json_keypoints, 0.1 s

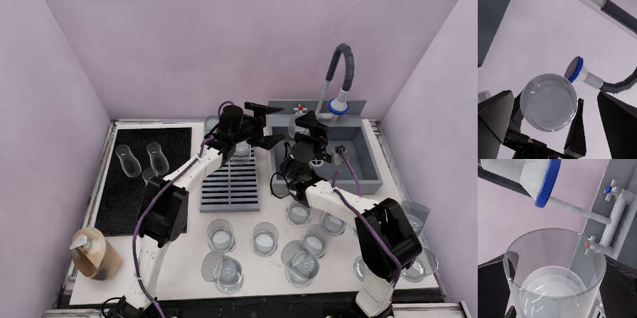R 499 -195 275, 76 -64 6, -20 -32 -93, 78. L 534 -92 249, 57 -80 -21, 47 10 88, 85. Camera -85 46 934, 57 -1 -82, 0 -100 1
{"right": {"points": [407.4, -118.1, 267.3, 508.7, -179.6, 320.0, 489.2, -211.2, 229.2]}, "left": {"points": [465.8, 3.2, 274.4, 558.5, -87.0, 294.8, 509.0, -97.7, 203.0]}}

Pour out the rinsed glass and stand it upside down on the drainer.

{"right": {"points": [404.6, -118.2, 277.8, 500.7, -187.7, 311.9, 490.4, -204.8, 258.7]}, "left": {"points": [465.8, 3.2, 274.4, 558.5, -87.0, 294.8, 508.9, -97.7, 203.0]}}
